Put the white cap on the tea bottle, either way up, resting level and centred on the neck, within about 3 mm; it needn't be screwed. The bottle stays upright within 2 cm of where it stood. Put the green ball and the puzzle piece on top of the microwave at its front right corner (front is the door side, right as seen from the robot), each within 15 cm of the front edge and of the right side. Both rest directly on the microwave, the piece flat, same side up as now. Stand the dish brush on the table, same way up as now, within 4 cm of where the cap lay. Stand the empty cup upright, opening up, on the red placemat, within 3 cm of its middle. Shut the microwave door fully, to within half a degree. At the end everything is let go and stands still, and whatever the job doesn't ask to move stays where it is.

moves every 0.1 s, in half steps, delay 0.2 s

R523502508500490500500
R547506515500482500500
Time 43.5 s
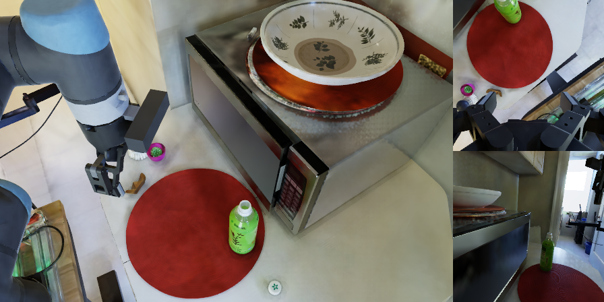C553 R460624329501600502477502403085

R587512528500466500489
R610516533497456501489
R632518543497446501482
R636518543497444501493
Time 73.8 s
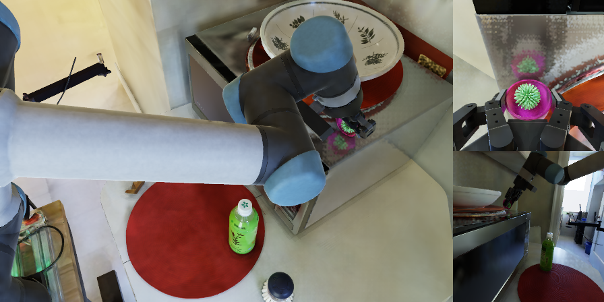C553 R565632366545585529446500584055

R500498500509500489490
R502498501516500475490
R502498501524500465490
R503496499523500462490
R501494498525500463490
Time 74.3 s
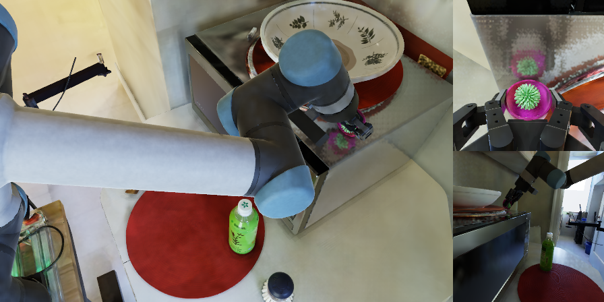C553 R566632367552578534445500584055

R501492498523500462490
R502496501524500465490
R502498501524502465490
R503500499516502479490
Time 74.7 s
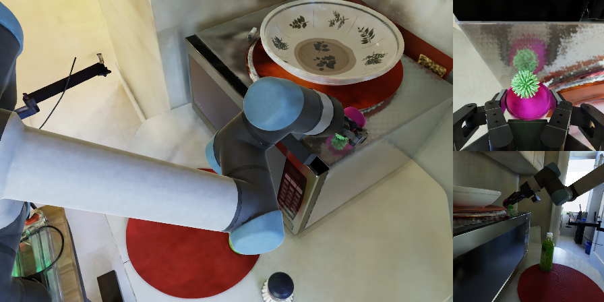C553 R566631367568558545445500584055

R501500498507500492490
hold
hold
R501496498
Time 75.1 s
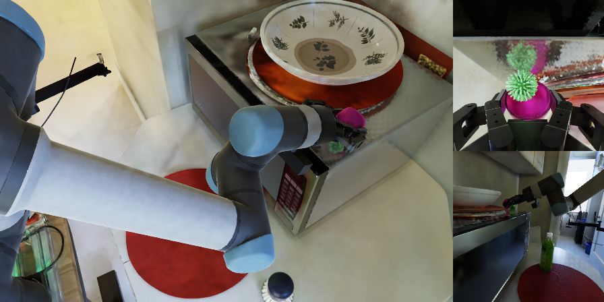C553 R566632367574546549445500584055

R501496498
R501496498
R500496500
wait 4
R500474500493498501490
R500448500486496504490
R469422494470490509490
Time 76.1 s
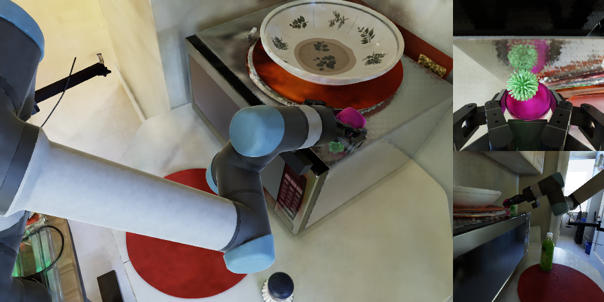C553 R566631367574546549445500584055

R436414487458486513490
R386446478445480517490
R364484473438478521490
R346520469435476523490
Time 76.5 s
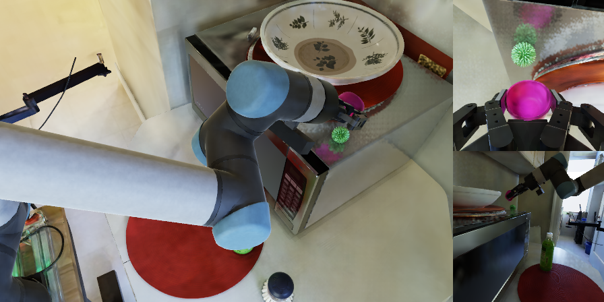C553 R561620366569557544441509580055

R347528470433476522490
R348544468435476523490
R353552469436476521490
R360572468435476523490
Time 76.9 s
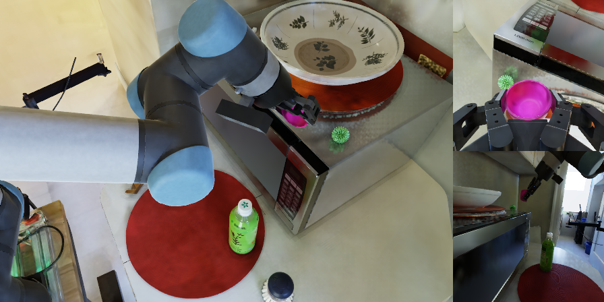C553 R532620360553582523426531560055

R367584467433476522490
R382604469433476522490
R393614470435476523490
R413632475435476523490
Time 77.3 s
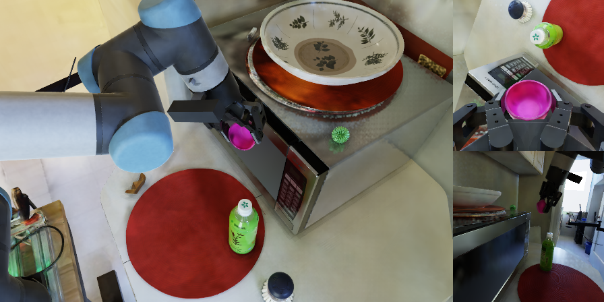C553 R510631355541591497416539537055

R429640476435478523490
R442650477433476522490
R445650479432476524490
R452652480434476525490
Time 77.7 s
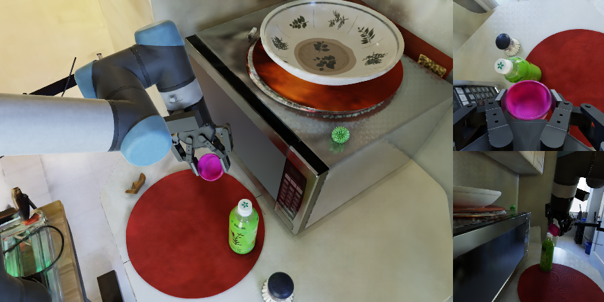C553 R494652350531588465407536508055

R457652483434478525490
R465652485435478523490
R472650489435478523490
R483624493455482516490
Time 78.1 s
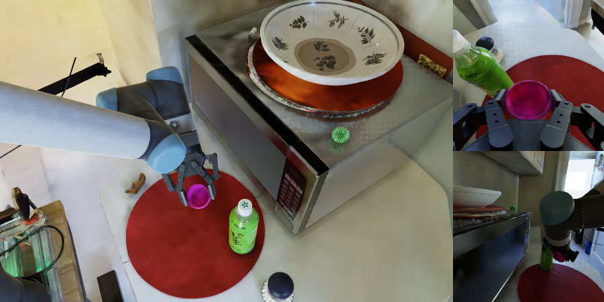C553 R485682347526569432404517480055

R493602496471488511490
R497564498488496505490
R498546499494498503490
R498520499
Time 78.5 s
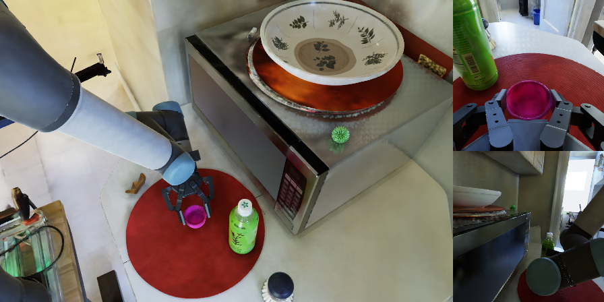C553 R482703346528551419405501468055

R498512499
R498504499
R498504499
R498504499
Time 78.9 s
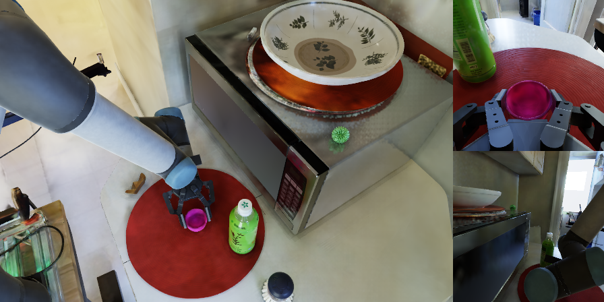C553 R482707346528551418405500468055

hold
hold
R500500500500500500530
R500500500500500500530
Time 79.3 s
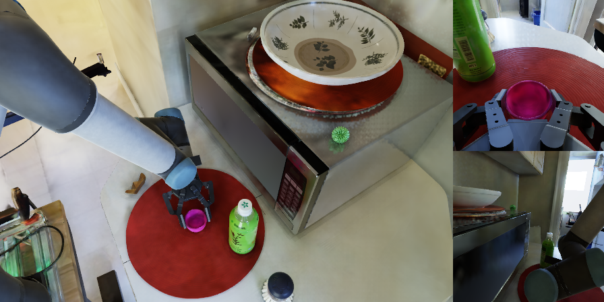C553 R482707346528550418405500467055

R500500500500500500530
R500500500500500500522
R500500500500500500509
hold
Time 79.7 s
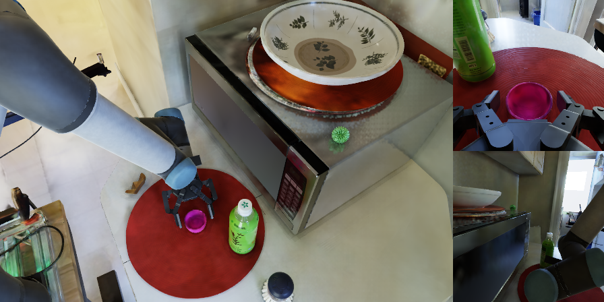C553 R482707346528550418405500467080

hold
R497476505508506498500
R494454510517514498500
R480418528534524496500
R469402540543532496500
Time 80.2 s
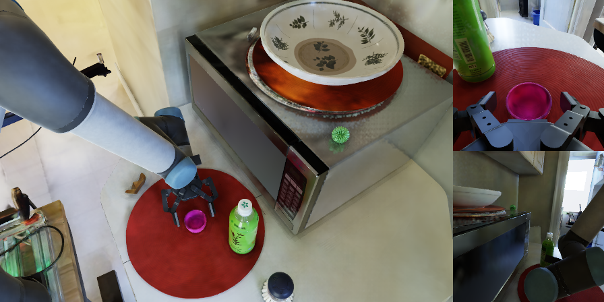C553 R482705346527552419405501469084

R439420560556538494487
R420452570560542495487
R402484578563544494477
R399488579561544493488
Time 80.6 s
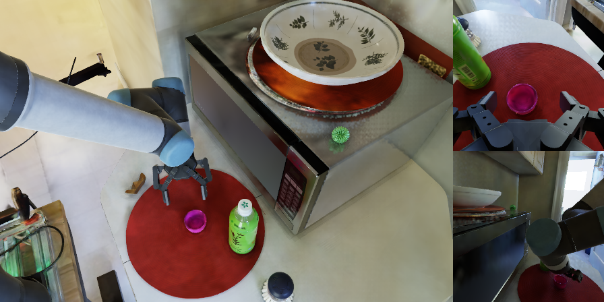C553 R476692352515569429401508486084

R396496580561544493478
R396498580560542495488
R402506578560542495486
R405512576557540495500
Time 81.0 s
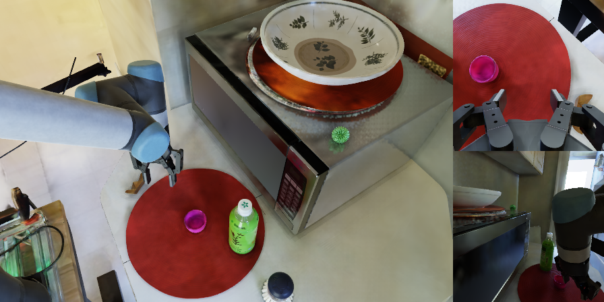C553 R455690368502593463403511521054

R430520555546532496500
R455524537533524498500
R482516515517512498500
R492506507507506499500
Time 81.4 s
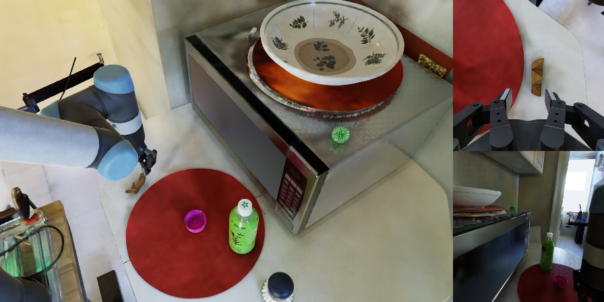C553 R440693380500600494411502545045

hold
hold
hold
hold
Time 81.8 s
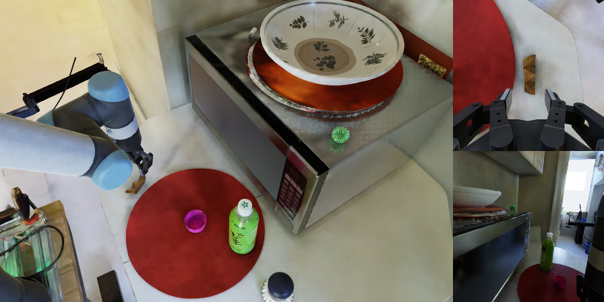C553 R438695381500600499413500549045

R496522495501498498500
R491546488501496498500
R488564484
R490566485
R493560487
R495556488
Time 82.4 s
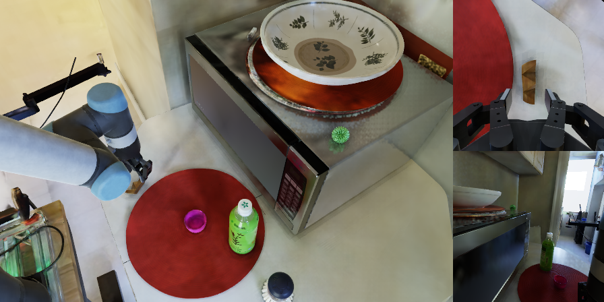C553 R437702379501600500412501547045

R498532495
R499516497
hold
hold
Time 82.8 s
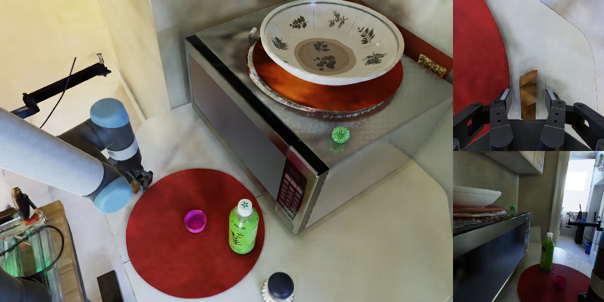C553 R436710378501600500412501547045

hold
R500500500499500502460
R500500500499500502460
R500500500500500500460
R500500500500500500472
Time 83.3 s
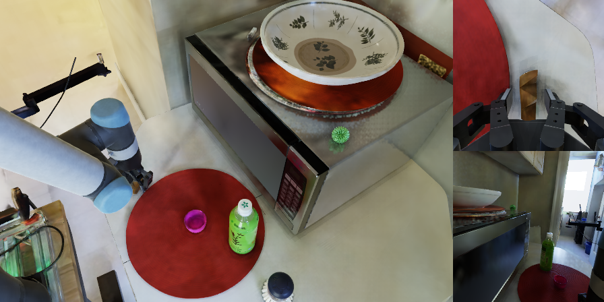C553 R436710377500600500412501547036

R500500500500500500479
R500500500500500500479
R500500500500500500479
hold
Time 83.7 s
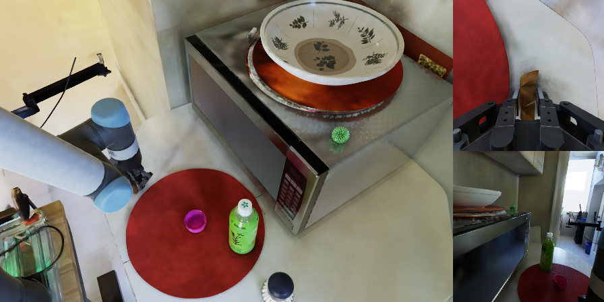C553 R436710378500600500412501547021

hold
hold
hold
R501476498500496500490
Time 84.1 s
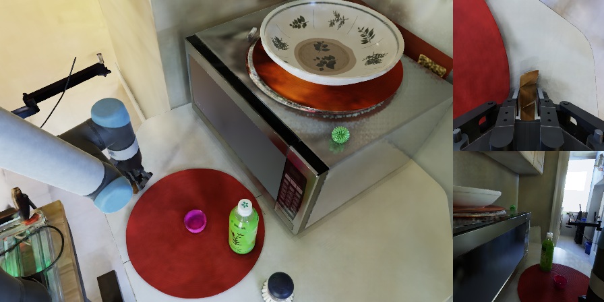C553 R436710378500600500412500547021

R504452497500490500490
R519410495500482500490
R533386491502478501490
R555368483503474499490
R567368478503472499490
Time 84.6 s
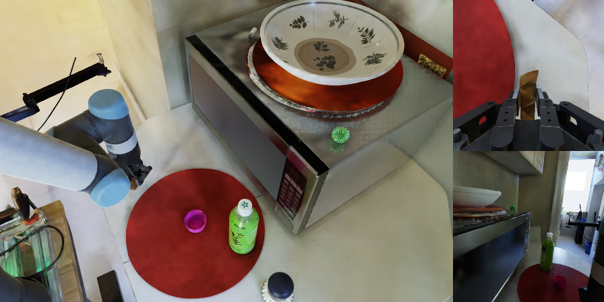C553 R437704377500600499409500542021

R582374472501472498490
R587376471501472498490
R596384467501472498490
R599388466500470500490
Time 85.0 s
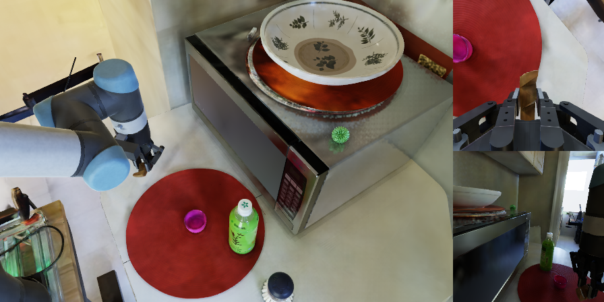C553 R450678372500600500403500524021

R605394462500472500490
R605396462500472500490
R613400462501472498490
R613402465501470498490
